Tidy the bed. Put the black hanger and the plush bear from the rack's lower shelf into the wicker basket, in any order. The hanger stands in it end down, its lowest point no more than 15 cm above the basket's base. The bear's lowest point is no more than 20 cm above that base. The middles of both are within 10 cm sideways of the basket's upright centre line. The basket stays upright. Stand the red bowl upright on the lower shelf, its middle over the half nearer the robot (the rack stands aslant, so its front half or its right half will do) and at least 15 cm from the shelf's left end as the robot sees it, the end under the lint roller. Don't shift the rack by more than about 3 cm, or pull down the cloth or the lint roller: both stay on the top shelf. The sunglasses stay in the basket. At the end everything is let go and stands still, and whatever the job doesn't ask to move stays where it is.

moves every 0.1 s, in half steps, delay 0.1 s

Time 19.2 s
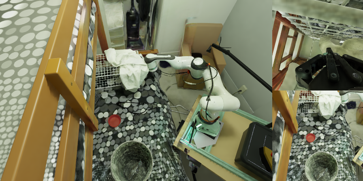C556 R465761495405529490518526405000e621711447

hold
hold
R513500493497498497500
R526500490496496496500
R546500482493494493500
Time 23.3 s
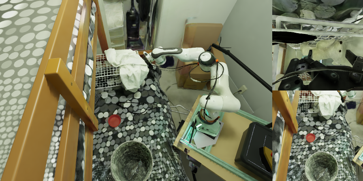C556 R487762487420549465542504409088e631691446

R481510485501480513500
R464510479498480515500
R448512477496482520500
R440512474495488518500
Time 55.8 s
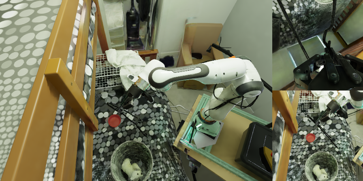C556 R472676333437547438536448423010e629630362

R571366376483476538490
R571382362483476538490
R570396350482476539490
R567424347485478536490
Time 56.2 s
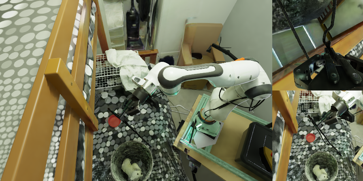C556 R479657314437529428554450432010e636630359

R563446351488480534490
R554472379491486525490
R544484404494490520490
R532494443495496513490
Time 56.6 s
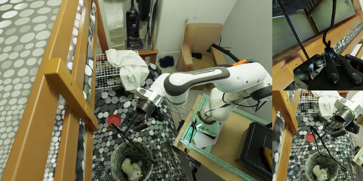C556 R485649294441515421567454441010e639630358

R522498474498498507490
R516500491
R514498498
R514498498
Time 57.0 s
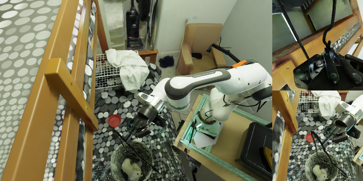C556 R487648287442511420570456443010e639630357

R514496498
R514496498
R514498498
R514498500
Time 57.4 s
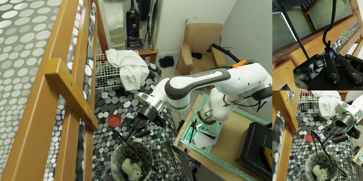C556 R487648287442510420570456443010e639630357

R511498500
R508498503
R504498502
hold
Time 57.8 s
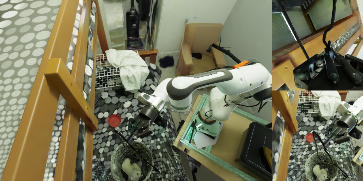C556 R489648287441511420570457443010e641630357

hold
hold
hold
hold
hold
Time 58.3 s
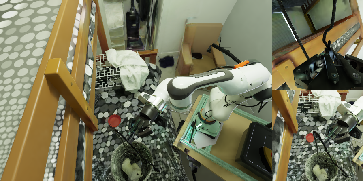C556 R489648287441511420570457443010e641630357

hold
R493532501499498496490
R484564504496500493490
R474612508495500486490
R464648512493498484490
R457670513495498483490
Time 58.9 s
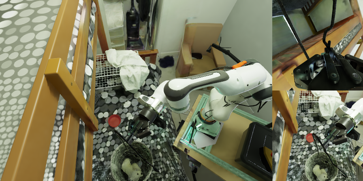C556 R488657288441512420567453443010e639630357

R454676513493498484490
R451668512493498484490
R450658511492498483490
R449646510493498484490
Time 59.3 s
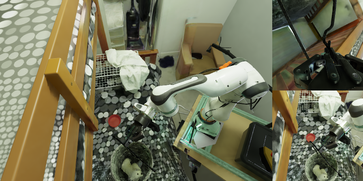C556 R482684291442516420562444445010e627631360

R446638509492500486490
R445630508492500488490
R442622505492500488490
R450606500493500493490
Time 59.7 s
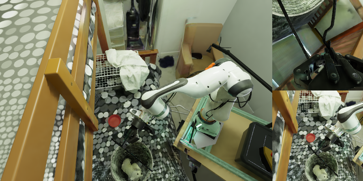C556 R478706293444519419556436446010e613634364

R459592494493500496490
R472570491
R479554489
R483544488
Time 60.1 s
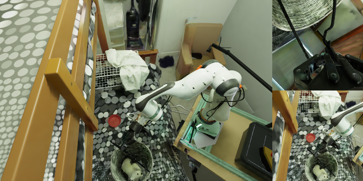C556 R475721294445520419552433448010e602639367

R491542487
R491528487
R492516488
R489504491501500504530
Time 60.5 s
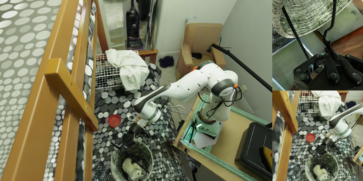C556 R474727293445519419552432448010e598641368

R489498491501500504530
R489496491501500504529
R490498493500500503519
R490500495500500503510
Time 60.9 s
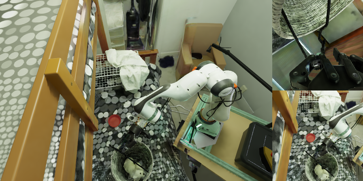C556 R474727293445519419553433448035e597641368

R492502497
R494504500
R496504501
hold
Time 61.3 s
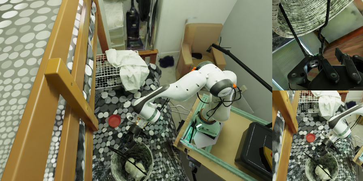C556 R473727292444518419554433448040e597642368

hold
hold
hold
hold
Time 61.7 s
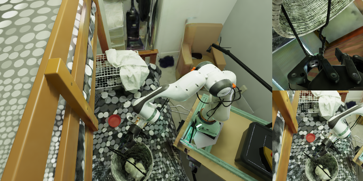C556 R473728292444518419554433448040e596642368

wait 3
R512496516
R523492531
R537490564504498502500
R556488592507496502500
R550506621524490508500
R539522636538484511500
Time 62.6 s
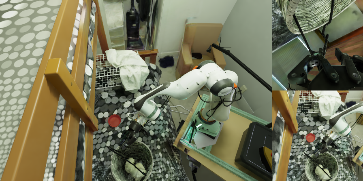C556 R474728300443519420554436446040e598641369

R521538637546480514500
R510546631550478516500
R501554625552476517500
R492556623553476519500
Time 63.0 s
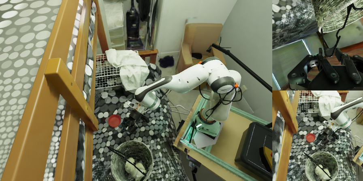C556 R475733321448533422563453438040e602639372

R480572622554476520500
R472588625556478519500
R468614621553478519505
R466634616552480517505
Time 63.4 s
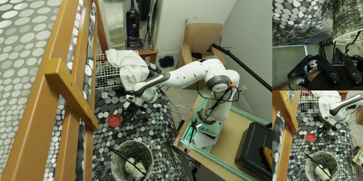C556 R473742340451549428573478435041e599641375

R467652605548480516500
R467662597543482514500
R466668587539482513500
R466670581536484513500
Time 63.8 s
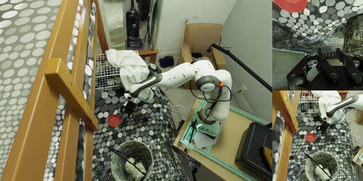C556 R469762355452561437579500439046e589648380

R466660575532484511500
R466650570529486511500
R470622558525488509500
R473598547521490508500
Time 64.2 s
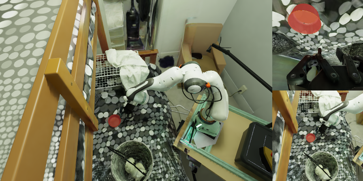C556 R466785366452568445583513445046e579659384

R479560530513494505500
R484530518507496504500
R488512511
R493502510
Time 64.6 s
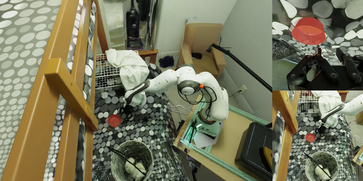C556 R464794370452570448584519448046e574666385

R496502507
R498504507
R500504506
R500504503
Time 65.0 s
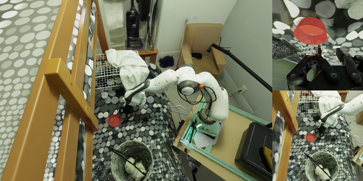C556 R463794370451571448584520449046e574666386

hold
hold
hold
hold
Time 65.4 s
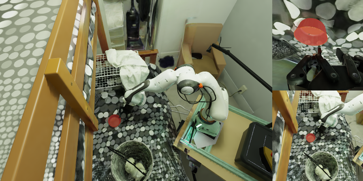C556 R463795371452571448584520449046e574667387

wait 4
R493514493
R485528484
R473550471
R463566461
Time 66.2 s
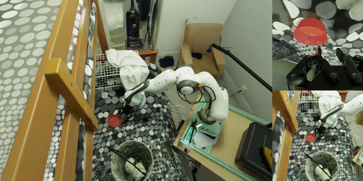C556 R463796370452570448584520449046e573669387

R462570462
R466566466
R468558475
R471550481
